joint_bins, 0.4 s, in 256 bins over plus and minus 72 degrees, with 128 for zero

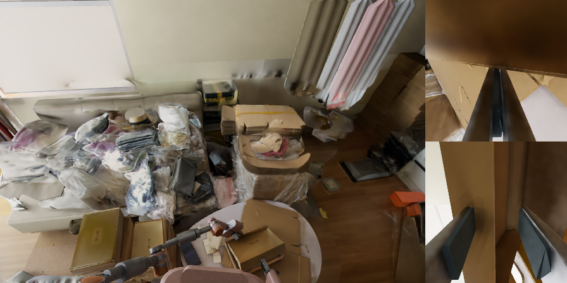R joints 61 -63 -110 -98 27 -16 78, 287 -266 145, 91 35 -21, -19 -9 -98, 37. L joints -117 -108 153 -51 -36 42 111, 472 -157 64, 12 -65 -75, -28 70 -65, 0. Camera -60 5 1428, 70 4 -71, 7 -100 1

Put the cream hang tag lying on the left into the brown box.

129 130 138 105 136 163 125 190 128 136 123 115 125 135 116 72
